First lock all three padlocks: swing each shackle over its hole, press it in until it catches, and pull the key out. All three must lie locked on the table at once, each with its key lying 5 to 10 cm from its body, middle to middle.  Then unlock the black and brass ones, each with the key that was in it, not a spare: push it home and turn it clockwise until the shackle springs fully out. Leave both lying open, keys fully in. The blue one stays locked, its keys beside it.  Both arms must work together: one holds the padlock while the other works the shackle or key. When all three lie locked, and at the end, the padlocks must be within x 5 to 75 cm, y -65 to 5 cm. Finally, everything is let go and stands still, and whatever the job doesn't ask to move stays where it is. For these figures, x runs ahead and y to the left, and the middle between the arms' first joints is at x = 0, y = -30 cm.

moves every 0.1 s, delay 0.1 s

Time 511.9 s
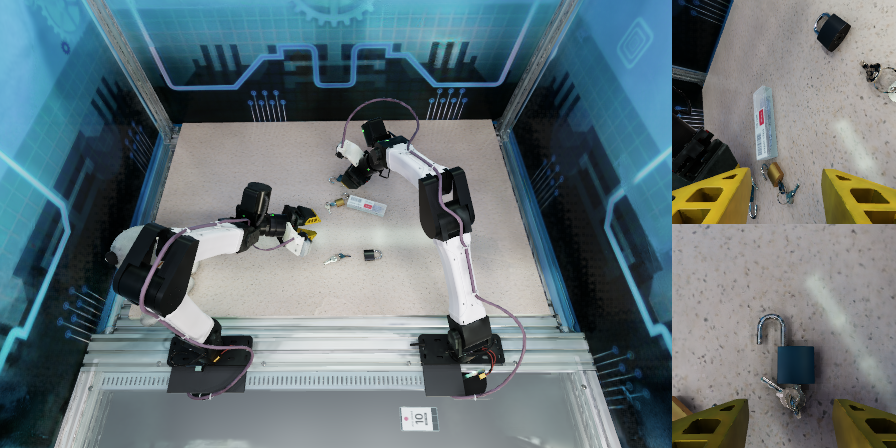C559 R504728428449582526548502587040 L484712375585547526472581448036

R501498500
R501498499
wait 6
R495503502
R490508505
R491508506
R489517505
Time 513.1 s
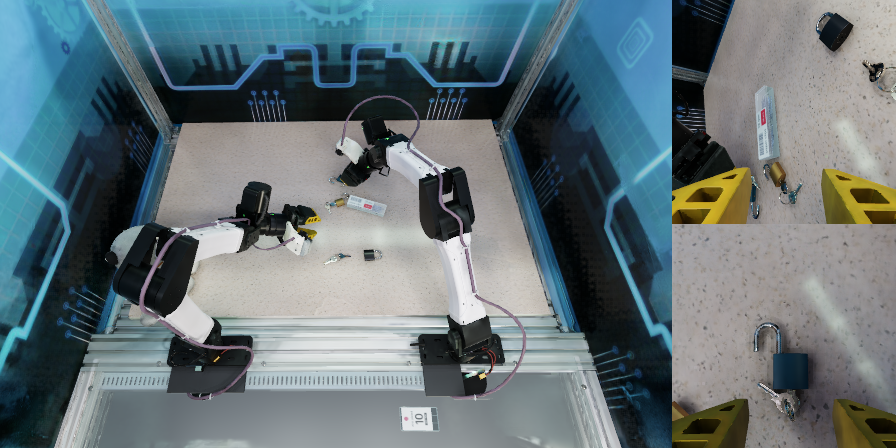C559 R502724430448580529549500587040 L484712375585546526472581448036

R488527501496500499500
R488531500496501498500
R491528499496501498500
R493525499497500498500
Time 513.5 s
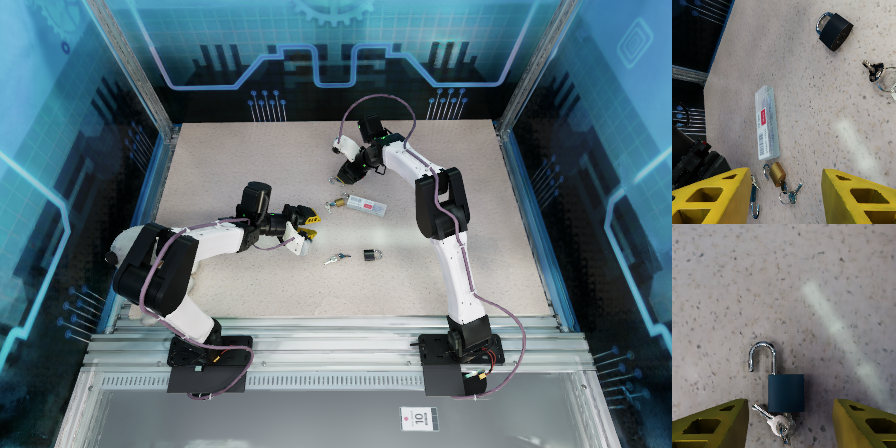C559 R500728431448581528549502587040 L484712375585546526472581448036

R495523501
R497525500
R497527499
R497527500
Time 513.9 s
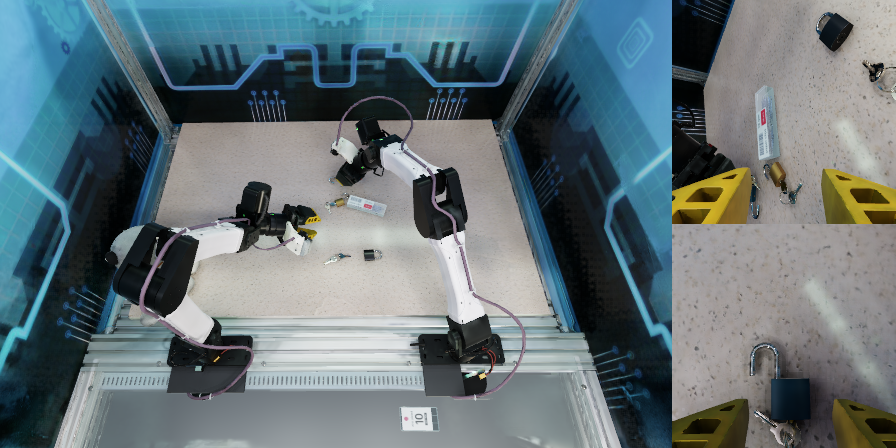C559 R500729431449581527549502587040 L484712375585546526472581448036

R497526500
R497525499
R497524499
R497523499
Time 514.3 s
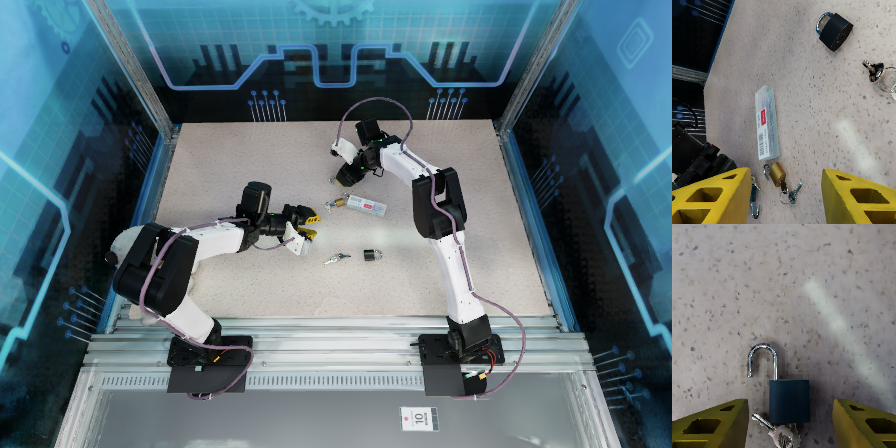C559 R499730431449581528549502587040 L484712375585546526472581448036

R498523498
R497523498
R498521497
R499515497
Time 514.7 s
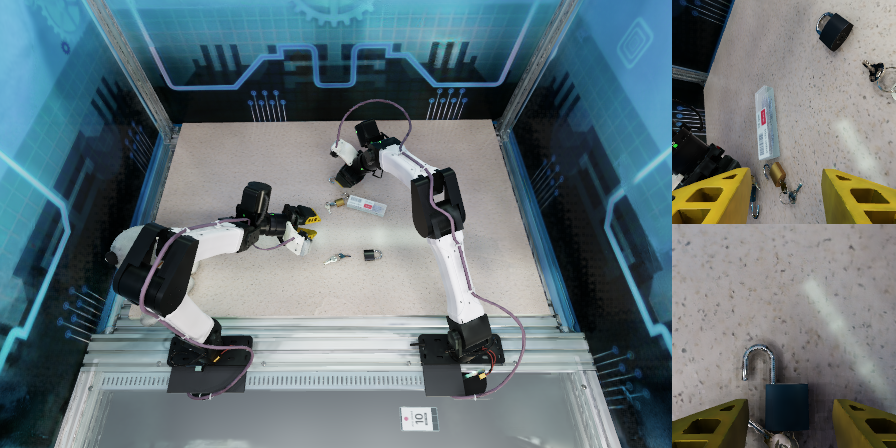C559 R499733432449582527549502587040 L484712375585546526472581448036

R500508497
R500502498
hold
hold
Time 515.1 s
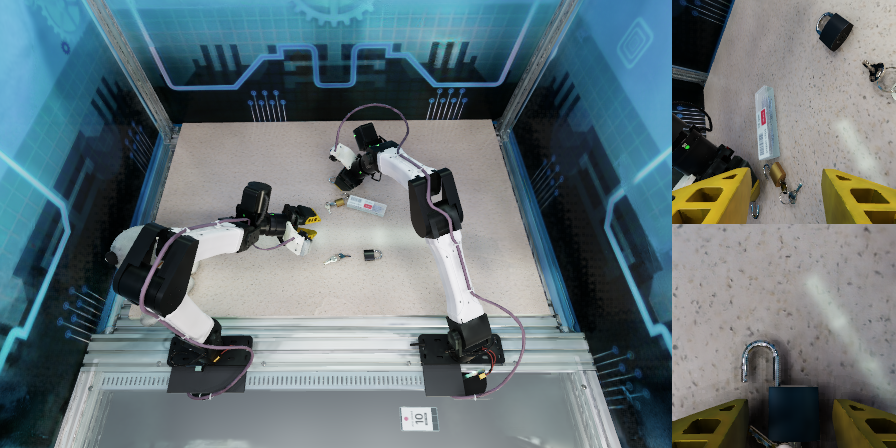C559 R499735431449582527549502587040 L484712375585546526472581448036

hold
hold
R501500498500500500460
R501500498500500500460
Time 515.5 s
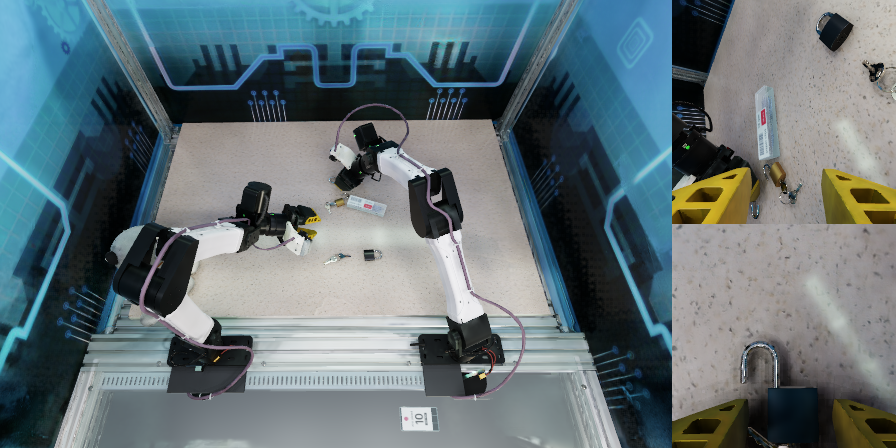C559 R499735432449582527549501587024 L484712375585546526472581448036

R501500497499500500476
R501500497499500500476
R501500497498500500476
R501500497
R501500497
R501500497
R501500497
R501500497
R501500497
R501499497
R501499498
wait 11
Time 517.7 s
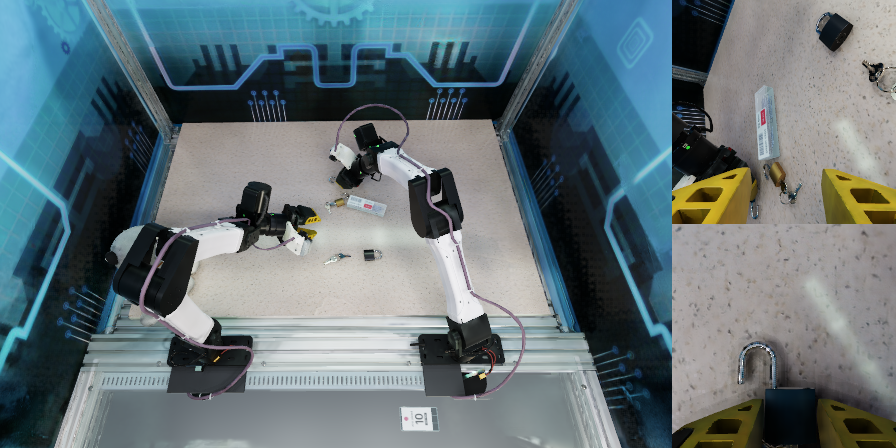C559 R499735431449581527549502587024 L484712375585546526472581448036

hold
hold
hold
R500484500 L501500501504502498500
R500469500 L503499501508504496500
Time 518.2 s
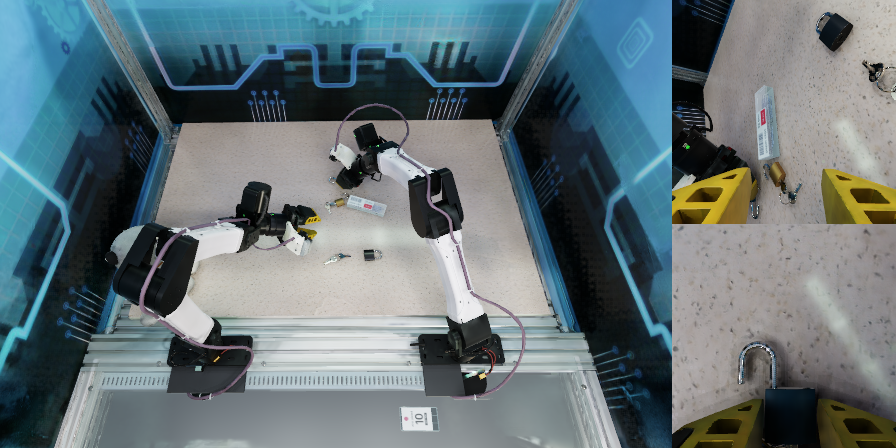C559 R499735431449582526549503587024 L484712375585546526472581448036

R499455502 L505498500512506494500
R497456508505500501490 L504500499510505495500
R495446507509497503490 L504504496510507495500
R495440502510493504490 L505506496511508494500
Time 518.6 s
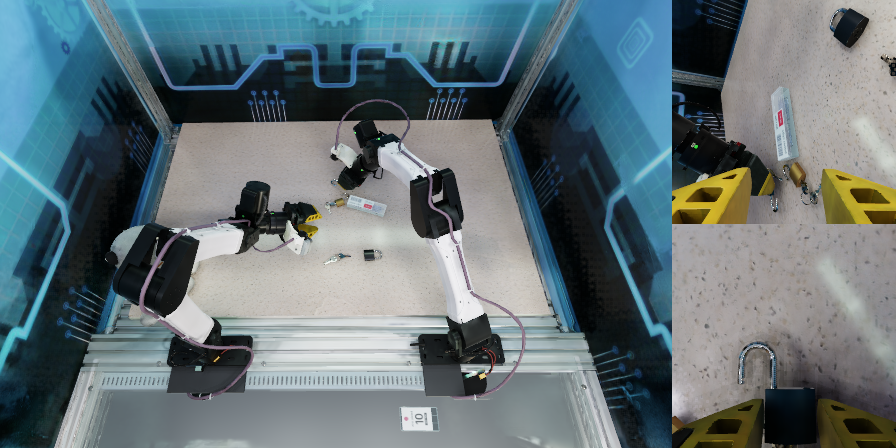C559 R501732426453586518549510586024 L485709376587540529473587459036

R494434499511491505490 L505508495511509494500
R492434491513485507490 L505508495513510494500
R492441482514480509490 L505505496516511493500
R492455484513481508490 L504504496514509494500
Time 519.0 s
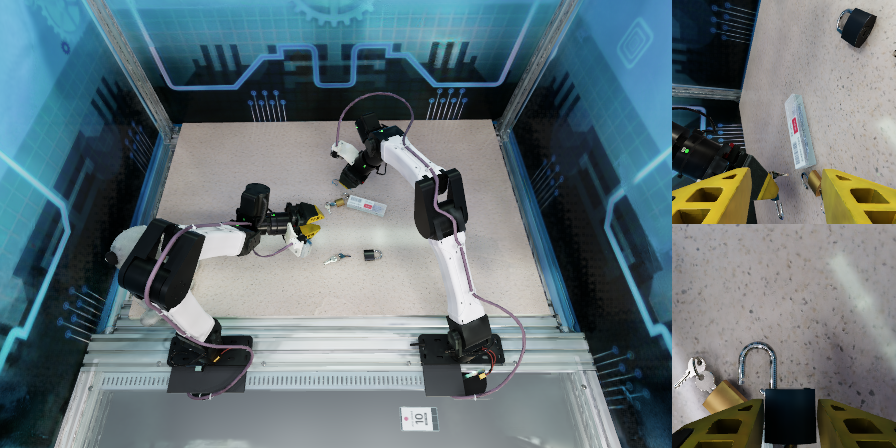C559 R501721420450586512541511591024 L487708377591533527475593472036

R494470477511479508490 L503505495515510494500
R494481474511478509490 L503504494516510493500
R494484478510480509490 L502506494513509494500
R492479478512480511490 L501507494508506496500
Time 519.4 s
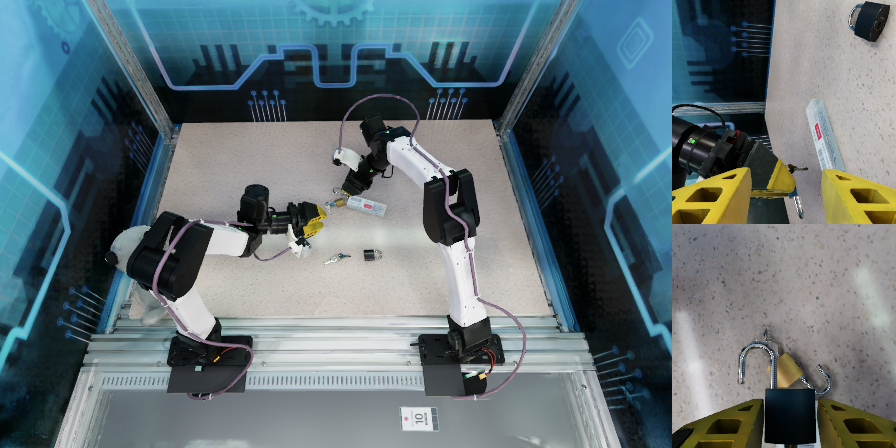C559 R502720407446584500524516596024 L489708377594524524478597488036

R491475478514478513490 L499506494505505497500
R492476480514480513490 L498507494502503498500
R491476480515480515490 L498511494
R491479475515479516490 L497513494
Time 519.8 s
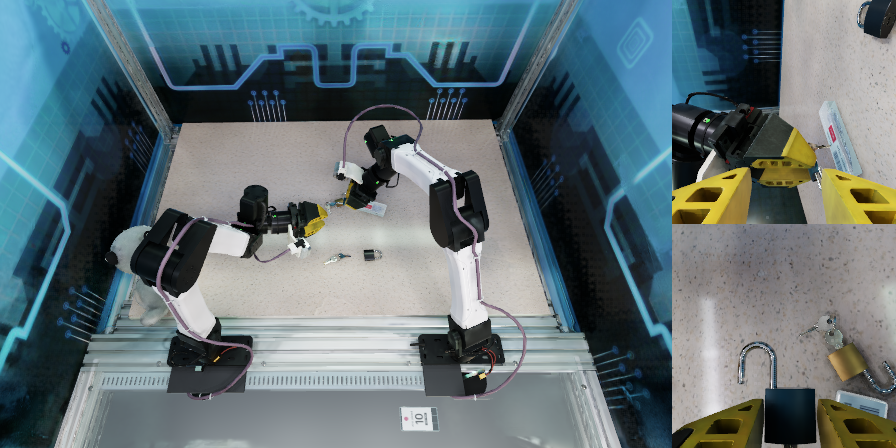C559 R502718396440580490507518598024 L489706377595521523480598494036

R491481478514481515490 L498512495
R491480479516481517490 L498506497
R490480480516482517490
R491481479515482517490
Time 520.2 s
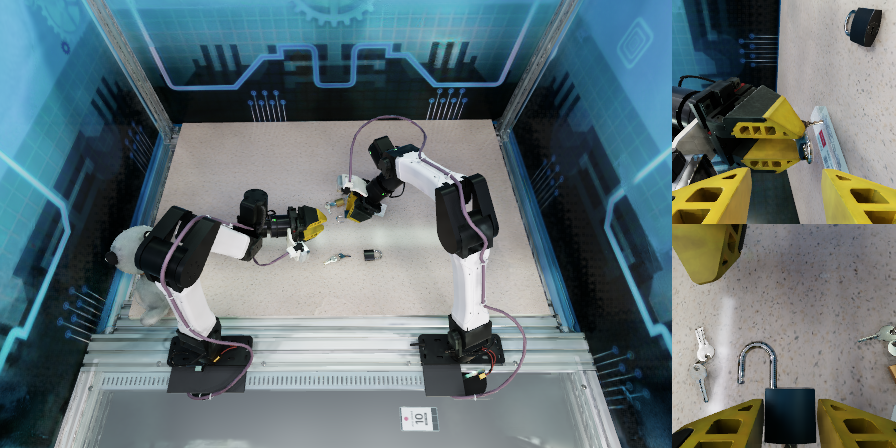C559 R504718384436574480490517598024 L489709376595521522480598493036

R490481491515487515490
R490482502514491512490 L507503501
R490484507513494510490 L513504502
R490485510513496509490 L517504504
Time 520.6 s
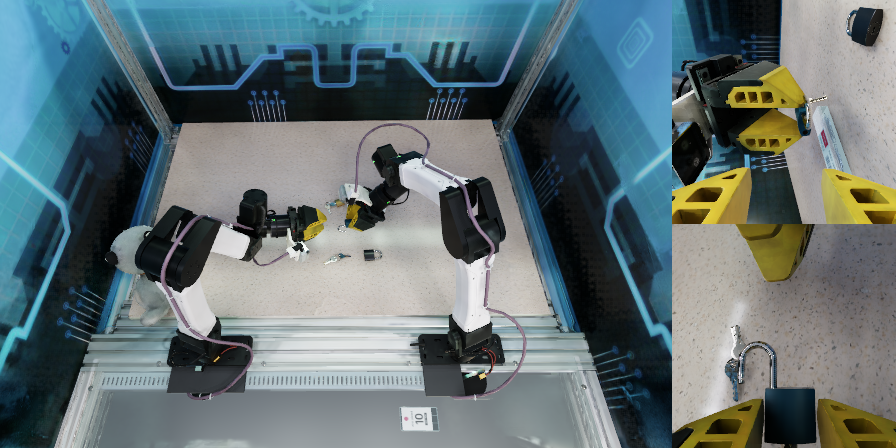C559 R503717379433570477481514597024 L489710376595521521480598493036

R491485510512497508490 L517501506
R491486510512497508490 L517496509
R492487510511497507490 L515493511502497499500
R493491509508498505490 L515493511501497499500
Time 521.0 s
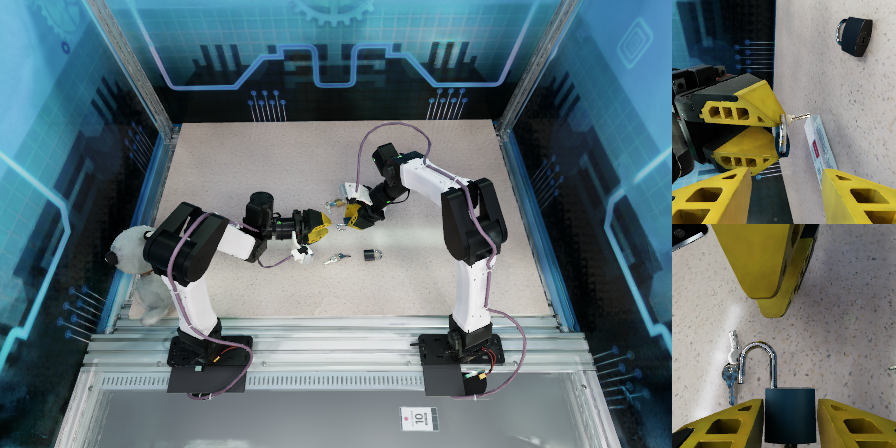C559 R502714380430568480479507597024 L492712375596522520479598493036

R496497506505499503490 L515495510
R498500504 L515495510
R499501502 L514495509
L511494509
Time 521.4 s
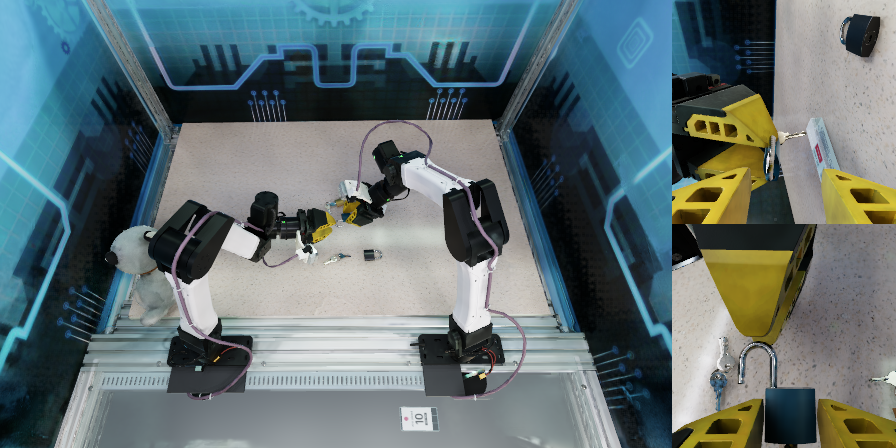C559 R501713382428567482477502597024 L495713376596522520479598493036

L509493509
L508493508
L508493508
L508493507
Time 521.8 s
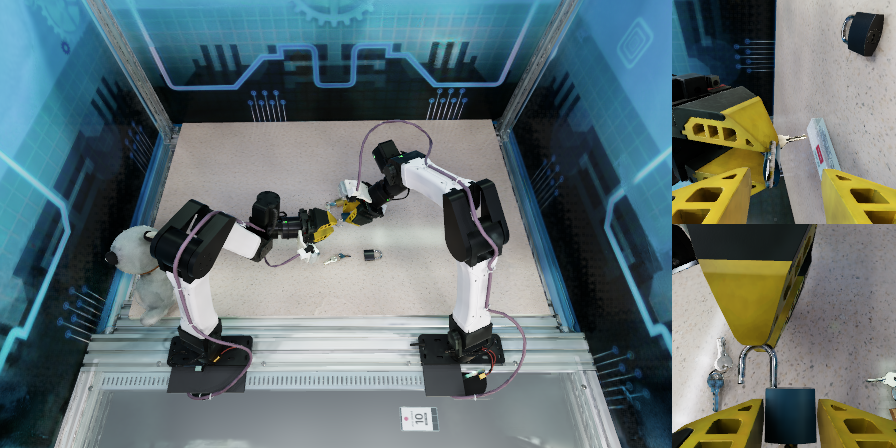C559 R501713382428567482477502597024 L495713376596522520479598493036

L508493507
L506495506
L502498504
L500500502
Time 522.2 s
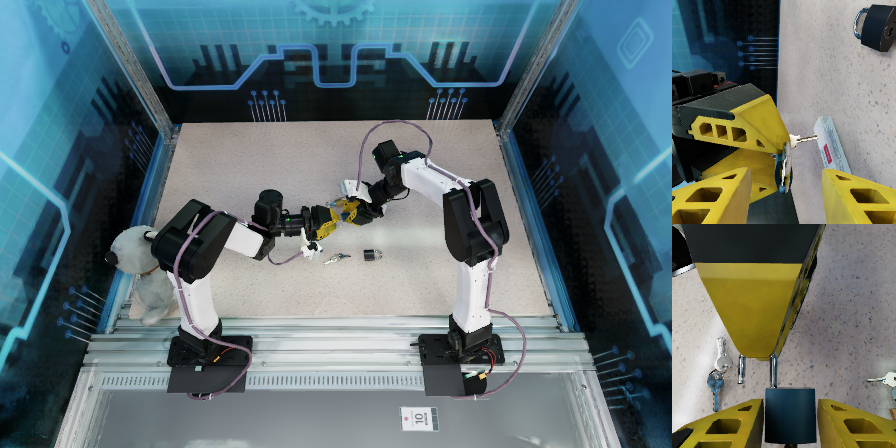C559 R501713382428567482477502597024 L497711378595521522480598493036

hold
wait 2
L503500501
L505501502501500501500
L505501502
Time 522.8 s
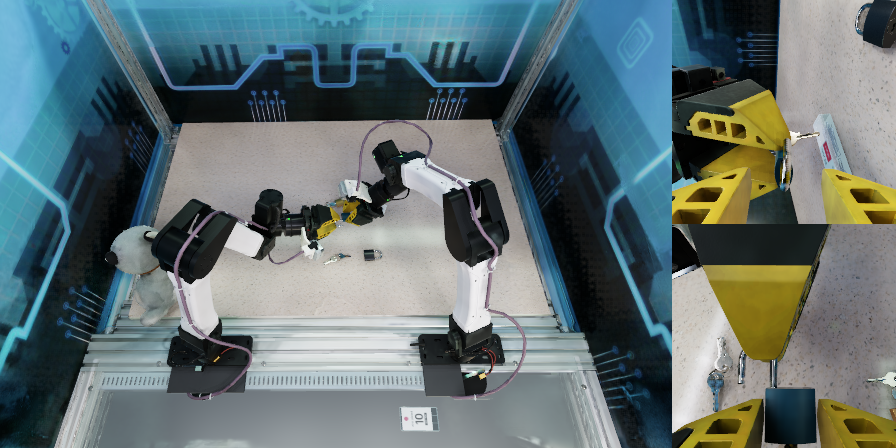C559 R501713382428567482477502597024 L498711378595521523480598493036

L503501501
L500502500
L499502500
L500502500499500501464
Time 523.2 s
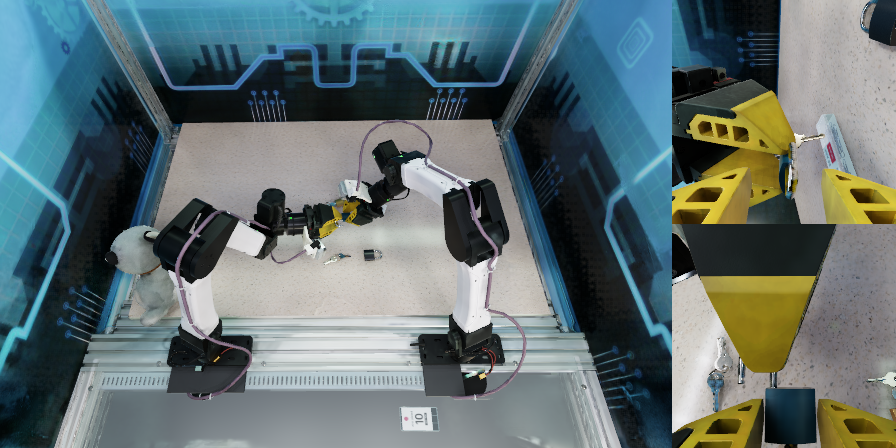C559 R501713382428567482477502597024 L498711379595521523480598494036

L500502500499500501464
L500502499499500501486
hold
hold
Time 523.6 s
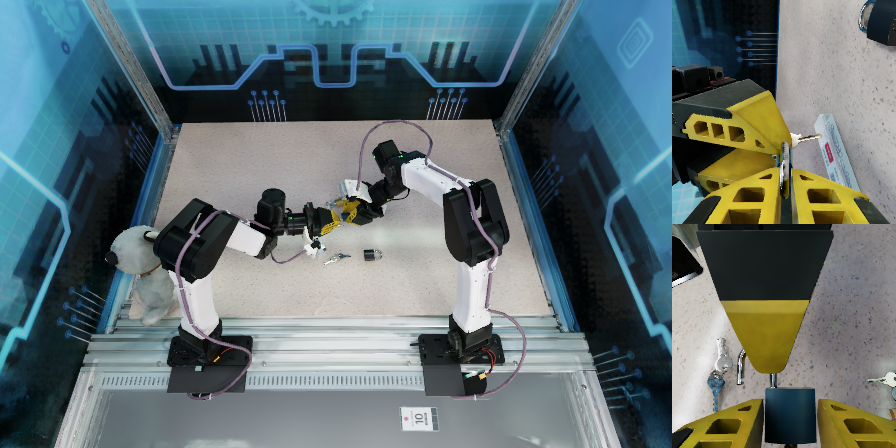C559 R501713382428567482478502597025 L498711379595521523480598493004

hold
R502503500 L500501499477495495497
R503504500 L500501499455490490497
R503504499 L500501499435486486497
R503505499 L500500500424484483497
R503505498 L499499500417482482497
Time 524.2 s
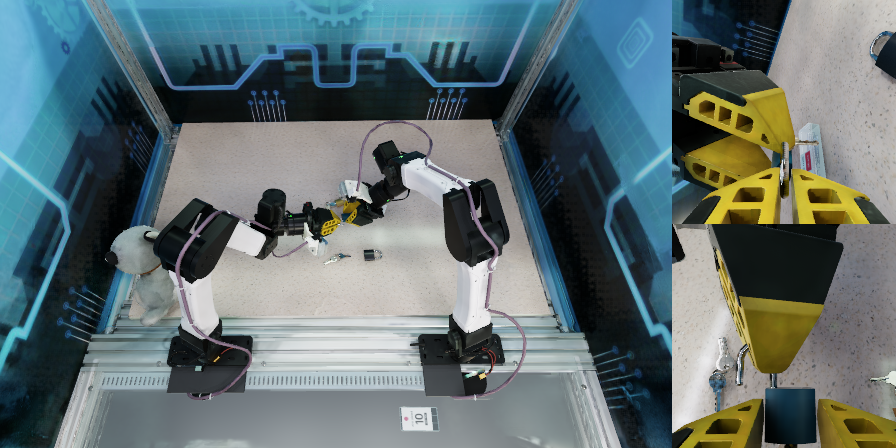C559 R501713381428567481478504597025 L499712378595522523492586450004

R503504498 L499498501415481481497
R503503498 L499497502413480480497
R502501498 L498495503412479480497
R502500498 L498495504411479479497
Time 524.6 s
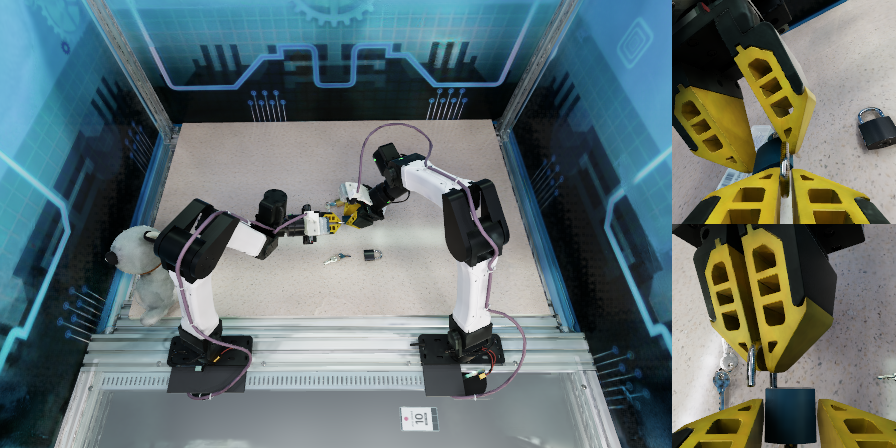C559 R502715380428567481478505597025 L499714377595524522514528405004

R503499498 L498493505410478479497
R503497498 L498493505410478478497
R503496498 L498492505410477478497
R503496499 L498492506409477478497
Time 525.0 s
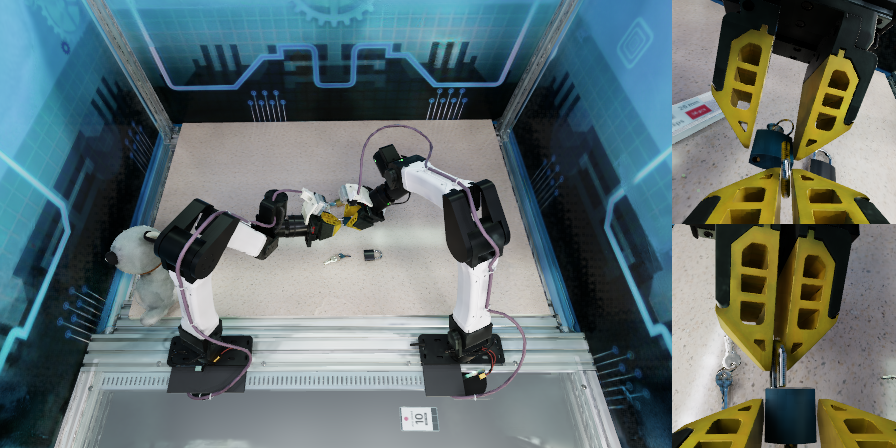C559 R502715380428567481478504597025 L499714376595525520530451418004

R503495499 L498493506409477479497
R499494499 L503494508427481482497
R496494499 L508495509445485486497
R493493499 L510496512466489491497
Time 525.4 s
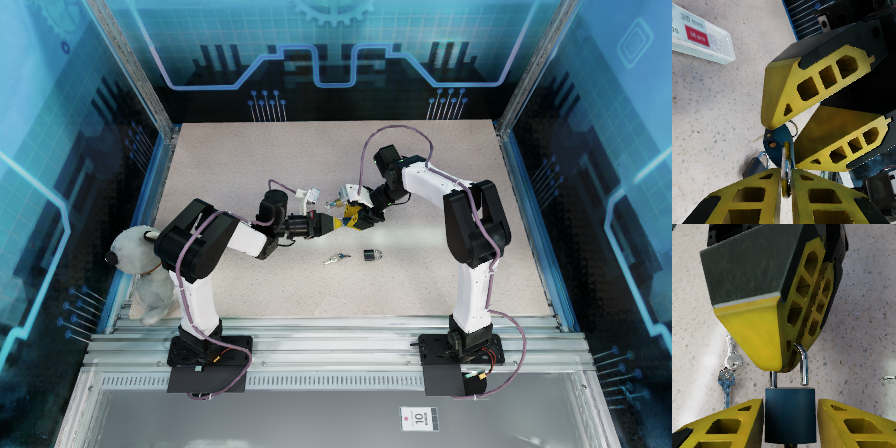C559 R502715380428567481478504597025 L499714376595525519529407477004

R491493498 L512496512481492494497
R489491496 L513495511491494496497
R488490495 L511493510494494496497
R487489494500499503490 L510492509496494496497
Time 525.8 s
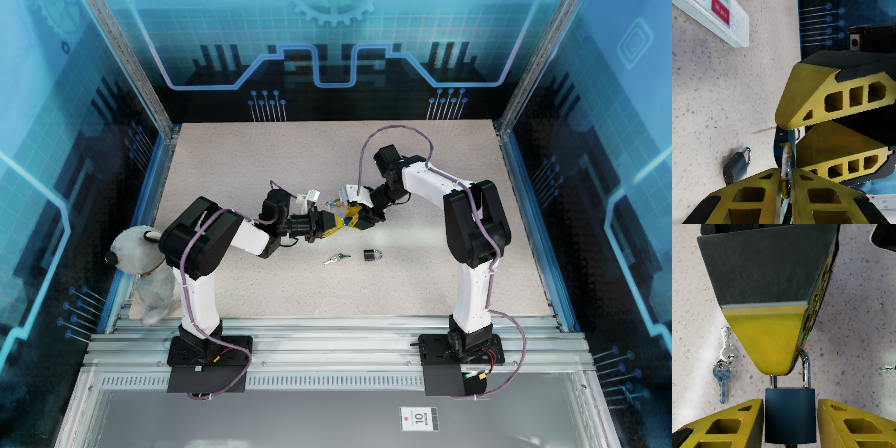C559 R503716380431570483479504598024 L501715377595525518527404495004

R486487494500498504490 L509491509496495496497
R486487494500498504490 L509491509497495496497
R486487493500498504490 L509491509497495496497
R486487493500498504490 L509490508497495496497
